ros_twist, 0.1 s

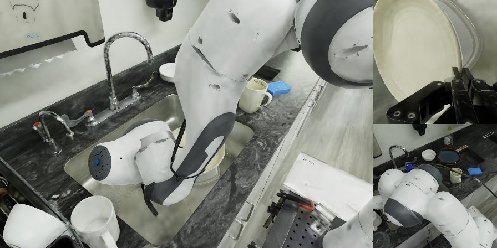R 518 61 -67, 1 -70 -72, -2 72 -70, 8. Camera 205 449 542, 44 -63 -64, -80 -60 5

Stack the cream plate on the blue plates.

twist: {linear: {x: -0.001, y: -0.001, z: 0.114}, angular: {x: 0.09, y: -0.03, z: 0.01}}
gripper: {position: 0.000}
